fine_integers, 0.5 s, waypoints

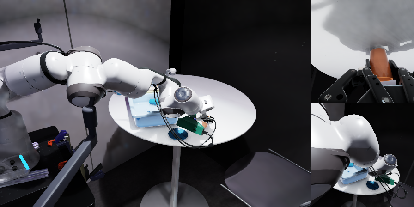R 830 -254 33, 68 17 -72, -25 97 0, 39. Camera 39 -903 673, 51 71 -48, 81 -58 0
83031,-25369,3293,-2926,23549,1212,3905

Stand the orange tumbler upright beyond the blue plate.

82796,-25305,3360,-2947,23569,1251,6559
